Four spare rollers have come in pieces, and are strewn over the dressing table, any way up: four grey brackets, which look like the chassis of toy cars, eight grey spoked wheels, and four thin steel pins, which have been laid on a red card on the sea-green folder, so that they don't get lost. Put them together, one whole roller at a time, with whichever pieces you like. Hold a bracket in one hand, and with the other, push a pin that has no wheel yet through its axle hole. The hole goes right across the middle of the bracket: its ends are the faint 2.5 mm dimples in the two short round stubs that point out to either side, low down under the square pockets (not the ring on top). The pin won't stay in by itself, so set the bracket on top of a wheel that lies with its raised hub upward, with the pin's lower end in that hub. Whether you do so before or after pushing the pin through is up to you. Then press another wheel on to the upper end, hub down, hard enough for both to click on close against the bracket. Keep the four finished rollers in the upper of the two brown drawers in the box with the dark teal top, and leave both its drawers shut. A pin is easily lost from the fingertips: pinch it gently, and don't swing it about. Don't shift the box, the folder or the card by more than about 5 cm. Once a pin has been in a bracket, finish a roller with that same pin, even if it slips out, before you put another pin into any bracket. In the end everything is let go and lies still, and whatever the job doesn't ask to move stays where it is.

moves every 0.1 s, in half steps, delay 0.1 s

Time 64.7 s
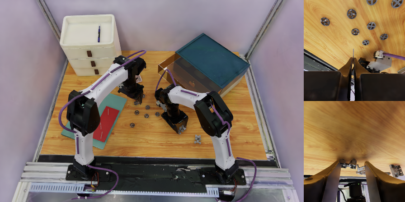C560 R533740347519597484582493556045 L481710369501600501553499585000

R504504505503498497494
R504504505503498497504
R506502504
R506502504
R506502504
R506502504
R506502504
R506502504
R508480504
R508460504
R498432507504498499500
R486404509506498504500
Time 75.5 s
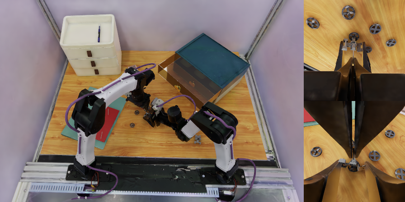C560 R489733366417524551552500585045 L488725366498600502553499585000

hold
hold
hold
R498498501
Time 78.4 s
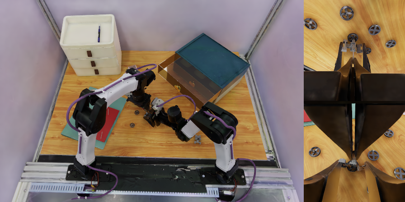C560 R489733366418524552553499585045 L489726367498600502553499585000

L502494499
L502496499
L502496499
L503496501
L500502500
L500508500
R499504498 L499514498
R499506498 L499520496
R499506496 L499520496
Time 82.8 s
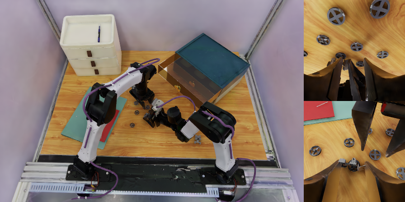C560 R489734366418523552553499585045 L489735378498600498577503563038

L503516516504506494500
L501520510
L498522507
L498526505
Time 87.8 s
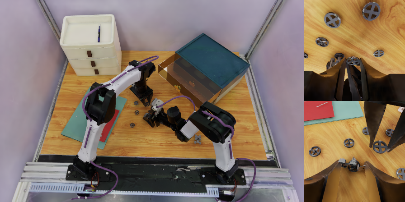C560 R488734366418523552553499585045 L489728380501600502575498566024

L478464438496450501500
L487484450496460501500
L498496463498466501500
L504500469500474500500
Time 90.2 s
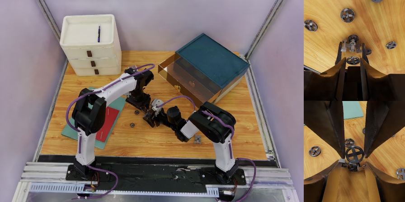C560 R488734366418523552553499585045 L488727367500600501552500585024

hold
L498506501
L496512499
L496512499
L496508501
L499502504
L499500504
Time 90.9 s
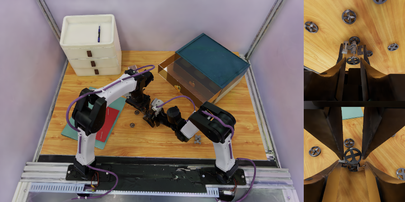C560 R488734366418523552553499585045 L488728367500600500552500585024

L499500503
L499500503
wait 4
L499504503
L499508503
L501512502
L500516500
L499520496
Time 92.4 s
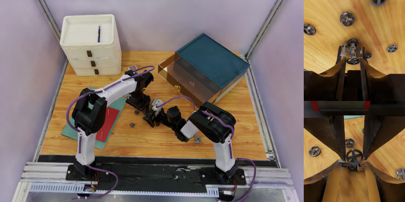C560 R488734366418523552553499585045 L488730367500600502552499585024

L501528497
L501526497
L503522497
L503520497
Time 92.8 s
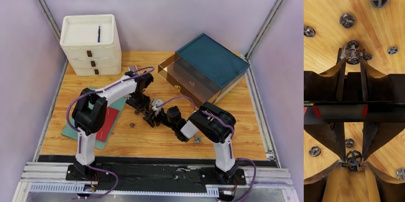C560 R488734366418523552553499585045 L488731367500600502552499585024

L503520497
L503518497
L501518497
L501518497
L501516497
L503516497
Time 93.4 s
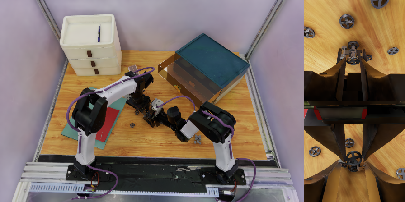C560 R488734366418523552553499585045 L488731367500600502553498585024

L503514497
L501514497
L501514497
L501514497
L501512497
L499508498
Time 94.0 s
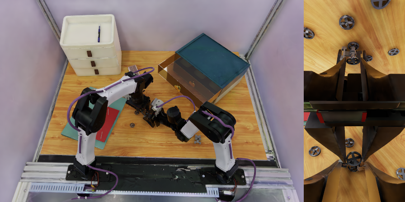C560 R489734366418524552553499585045 L488732367500600501553499585024

L499508498
L499508498
L499508498
L499508498
L499508498
L499508498
L499508498
L499508498
L499508498
L500504500
L500500500
L500500500498500501514
L500500500498500501507
hold
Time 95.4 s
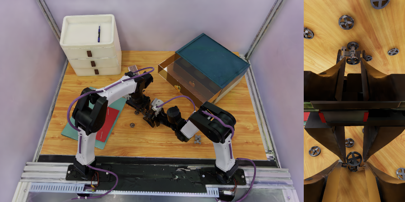C560 R489734366418524552553499585045 L488732368502600502553497585034

L495500493
L496500495
L496500495
L496500495
L496500495
L496500495
L496486495
L496472495
L495446493
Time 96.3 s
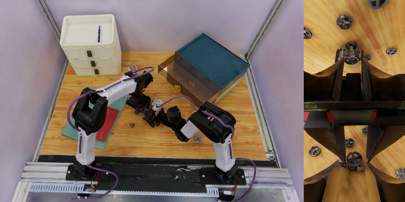C560 R489734366418524552553499585045 L488732368501600501553498585032

L494422494
L466422501501514502500
L438430504501528504500
R503486497 L408450502500542506500
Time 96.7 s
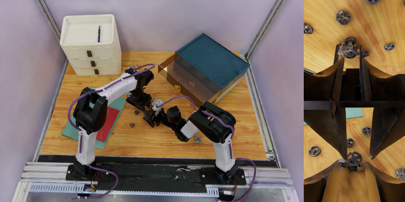C560 R489734366418524552553499585045 L487728368501600500557500582032

R507472495 L390456506502548506500
R507472495 L415456500504540505500
R519456487 L418454496506544504500
R528438482 L418450503508548504500
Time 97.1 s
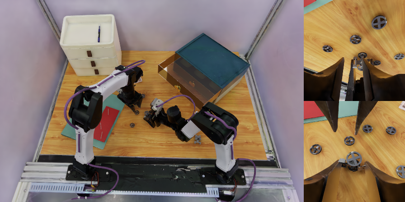C560 R490734364418527551553500585045 L474730371498600497570504572032

R525438485506498506500 L431450503510540503500
R526416489508502510500 L419452509510540505494
R529402492508504512500 L415454510510544505494
R526412491508504512500 L429454508510538505488
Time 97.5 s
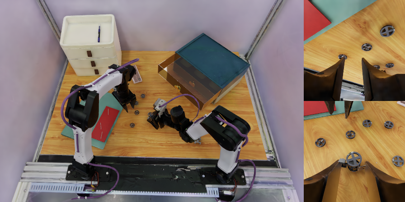C560 R496729360420531551554501584045 L465730371497600495582505557026

R518400502503514514500 L419454511510542505488
R508402512494526515500 L412456514512546504488
R505426513493524511500 L429454510512538504494
R500406523494530515500 L440454510512532504500
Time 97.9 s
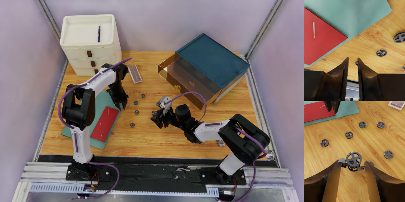C560 R500720359424533557561505579045 L454731372496600495591506541013

R493392528493534517500 L455454509514526504500
R494376532489540518500 L458456508512526504500
R496362537490544520500 L456458507512522504500
R505364545488548521500 L453458510512520504500
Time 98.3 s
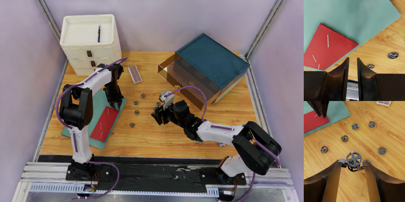C560 R500710362433536565573513568045 L449732373495600496595506530013

R513380550483550519500 L453460510512520504500
R524396557481550517500 L457464511512520504500
R529402566480552515500 L461468509512520504500
R537414576481552517500 L461470509512520504500
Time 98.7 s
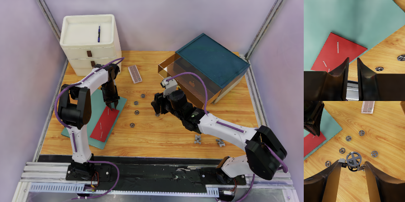C560 R502697368447542574585522548045 L445733374495600496597506522013

R541430587480554515500 L462474511512520504500
R545456592477554514500 L462474513512520504500
R543468593477552514500 L462476513512520504500
R542470591480552515500 L470470512512516504500
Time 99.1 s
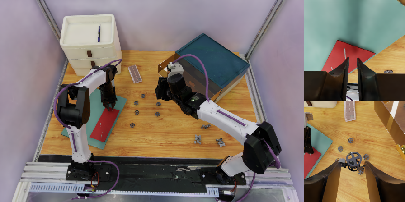C560 R510692382468553579594530518045 L440736374494600497599506512013

R540466592482552517500 L478466510510510505500
R540464592484552516500 L484462510510506505500
R539462594486552515500 L486460507510502503500
R543466595486552515500 L487460506510502503500
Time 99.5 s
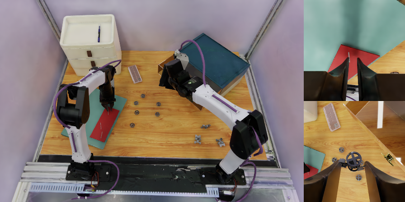C560 R515692394483562577594533494045 L440737374494600498599506509013

R545468592484552514500 L487460506510500503500
R543472587486550513500 L489462506510500503500
R539474575487546511500 L491464505507500502500
R532478555491536510500 L494476502
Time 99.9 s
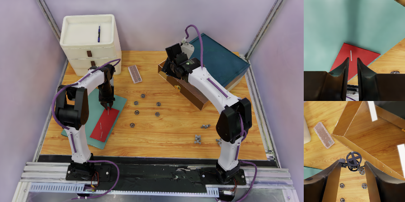C560 R521691407498570572588535469045 L438733376493600503599507509013

R528478543494532506500 L497490499
R526476538496526506500
R522472539499524504500
R521474535502520506500 L501502504
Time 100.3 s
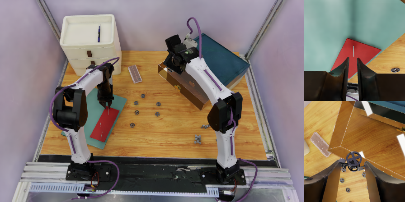C560 R523691413505575566583534456045 L438731375493600503599507509013

R518476528503518503500 L501504504
R515478526503516503500 L501506502
R512474530506514504500 L500506500
R516474533508514504500 L500506500
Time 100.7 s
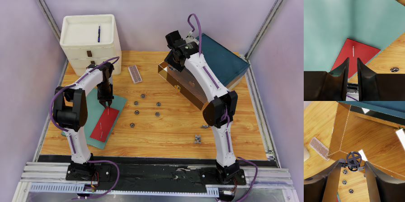C560 R525691415508578562580532449045 L438731376493600503599507509013

R519476531505516502500 L502506499
R515476526507512502500 L502506499
R512476521509510501500 L502506499
R511484509506506500500 L502506499
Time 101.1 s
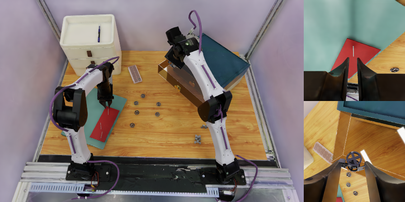C560 R526691417510579561578532446045 L438731376493600503599507509013

R508478512509506501500 L501506497
R506474517511506502500 L502506499
R505474520513506502500 L502502499
R505474520513504502500 L502502499
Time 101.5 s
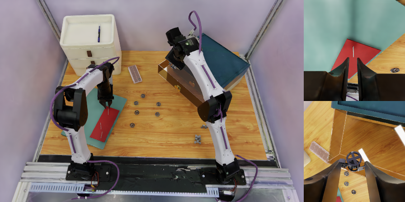C560 R527690417511579560577531445045 L438731376493600502599507509013

R503482516511504501500
R501484515509502501500
R499488509507500502500
R498490505
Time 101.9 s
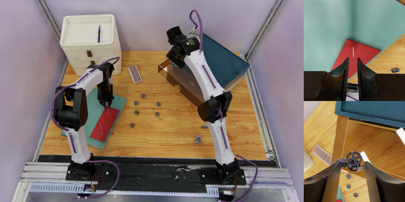C560 R527689418513577563576533444045 L438732376493600502599507509013

R497494503
R499494496
R500494494
R502496493
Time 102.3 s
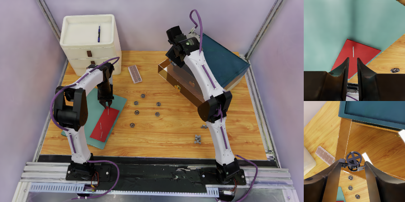C560 R527689420512576564576535445045 L438732376493600502599507509013

R502494493
R500492494
R501486496
R499486496
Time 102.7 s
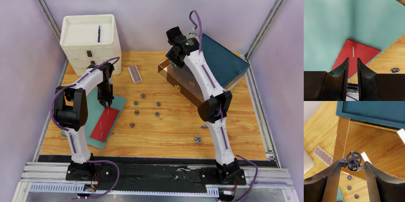C560 R527689419512576563576534444045 L438732376493600502599507509013

R499492498
hold
R498504501
R498504501
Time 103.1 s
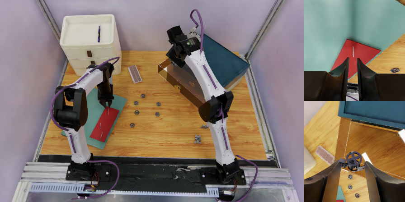C560 R527688419512576564576535445045 L438732376493600502599507509013

R498504501
R498504501
R498504501
R498504501
R498504501
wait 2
R505526507 L498516501
R511548513 L496534501503500501500
R517574519 L497534499
R520572527 L498530501
R512538530510500505500 L498518507
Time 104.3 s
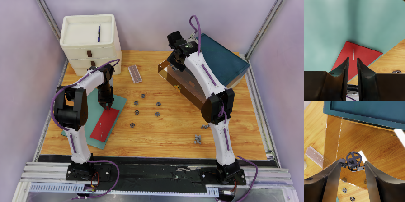C560 R530701419514579559577529443045 L438735374493600501599507508013

R506528530513500506500 L499512511
R503526528515500506500 L498512507
R503532520512500504500 L497514503
R502534512508500504500 L496516501
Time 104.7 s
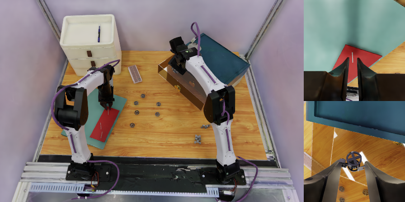C560 R532710422513578561576531443045 L438736375493600503599507509013

R499514511508500504500 L496516501
R498498507508500504500 L496516501
L496516501
L496516501
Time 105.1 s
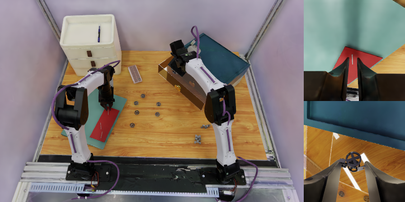C560 R531711424512576563576534444045 L438737375493600503599507509013

R502500495500500500514 L496514501
R504500494500500500510 L497510503
R504500494500500500507 L497508503
R503498497 L496508501
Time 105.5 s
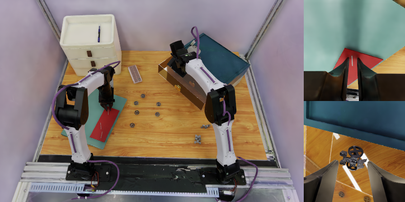C560 R532712423512577563576534444055 L438738375493600503599507509013

R500492500 L496508501
R499492503 L496506501
R494466496 L496506501
R490442491 L496504501
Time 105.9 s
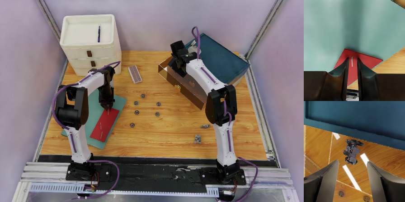C560 R532711423512576564576535445055 L438738375493600503599507509012

R487424487 L496504501
R485412486 L496504501
R485430480 L496504501
R484454472492500496500 L496504501
